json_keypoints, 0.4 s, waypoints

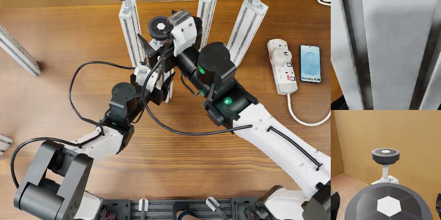R 402 49 372, 80 60 -1, 60 -80 2, 94. L 391 42 176, 79 -58 -19, -59 -81 1, 61. Camera 28 32 911, 31 1 -95, -2 -100 -2
{"right": {"points": [305.9, -22.8, 373.2, 368.1, 94.5, 370.7, 436.1, 3.4, 373.0]}, "left": {"points": [295.5, 110.6, 199.1, 367.3, 8.8, 176.3, 414.6, 74.3, 175.6]}}

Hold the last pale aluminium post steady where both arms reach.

{"right": {"points": [346.9, -63.4, 371.3, 317.7, 66.2, 370.0, 428.8, 41.2, 369.3]}, "left": {"points": [295.4, 110.3, 199.1, 371.9, 15.2, 176.2, 409.6, 67.4, 175.6]}}
